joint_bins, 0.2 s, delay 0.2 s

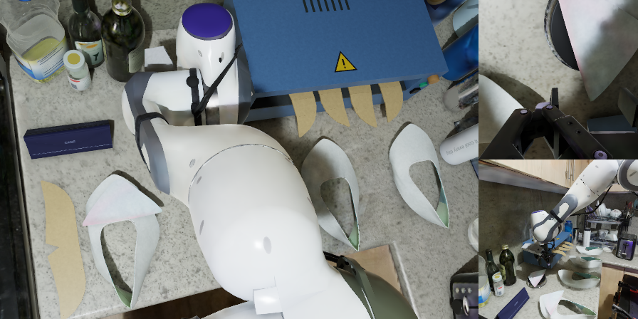R joints 26 36 -20 -103 6 136 95, 645 70 92, -1 -11 -99, 100 -1 -1, 64. Camera 301 203 953, 27 -23 -94, -6 -97 22

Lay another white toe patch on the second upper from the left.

127 131 127 132 129 128 131 185
